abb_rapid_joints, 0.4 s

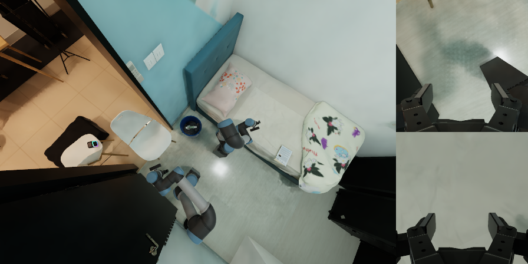R joints -300 -97 150 -180 -96 96, -12 -684 603, -27 -54 -80, 33 73 -60, 60. L joints -191 -126 122 -85 -90 19, 233 403 757, 0 0 -100, -29 -96 0, 66. Camera 113 84 1964, 17 -15 -97, -65 -76 1
T_ROB_R: MoveAbsJ [-299.6,-97.0,149.6,-179.5,-96.1,96.5], vmax, fine, tool0;
T_ROB_R: g_MoveTo 60.0;
T_ROB_L: MoveAbsJ [-190.8,-126.4,121.5,-85.2,-89.9,19.5], vmax, fine, tool0;
T_ROB_L: g_MoveTo 65.8;

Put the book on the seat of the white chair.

T_ROB_R: MoveAbsJ [-321.3,-83.7,150.7,-201.6,-92.4,91.4], vmax, fine, tool0;
T_ROB_R: g_MoveTo 60.2;
T_ROB_L: g_MoveTo 65.7;
